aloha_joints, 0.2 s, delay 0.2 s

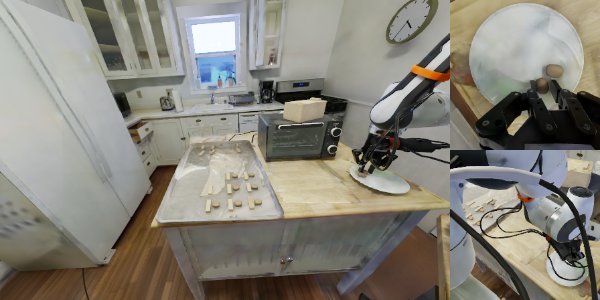R joints -33 10 -9 -151 1 160 16, 312 -280 30, -1 1 -100, 86 52 0, 29. Camera 298 483 428, 71 -53 -47, -63 -78 -7
[-0.574, 0.171, -0.157, -2.636, 0.022, 2.790, 0.286, 0.33]

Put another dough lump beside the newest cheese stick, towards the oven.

[-0.582, 0.191, -0.147, -2.631, 0.027, 2.811, 0.279, 0.34]
